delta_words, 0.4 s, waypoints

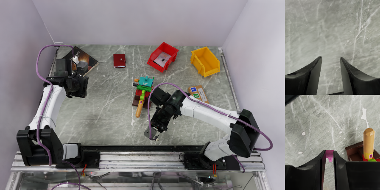R 98 848 370, -30 95 -8, -86 -23 46, 16. L -275 803 496, 14 83 54, 97 0 -24, 37. Camera 953, 3 85 52, 100 -3 0

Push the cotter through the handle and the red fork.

R left 24 up 43 away 20 tipnear 12 cw 13 tipleft 17 close 16 L right 1 away 1 tipaway 0 open 1
